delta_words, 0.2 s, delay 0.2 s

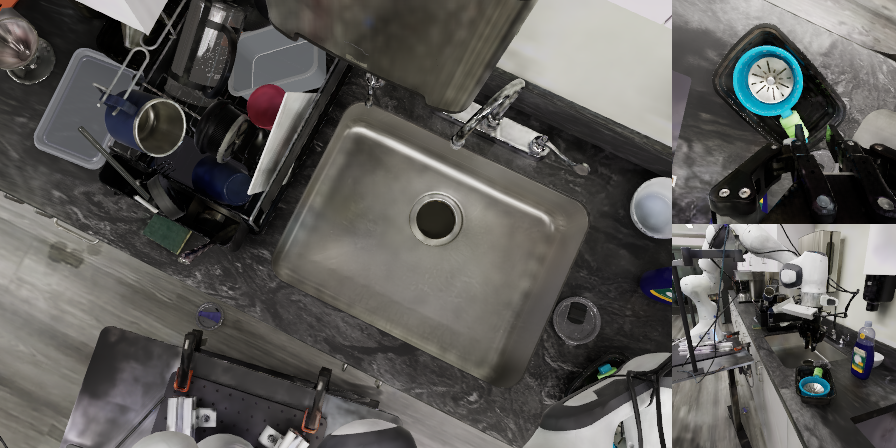R 492 1120 -155, -1 100 0, -100 -1 7, 28. Camera 1304, 0 99 15, 100 0 0

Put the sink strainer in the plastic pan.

R right 1 down 3 near 1 close 1
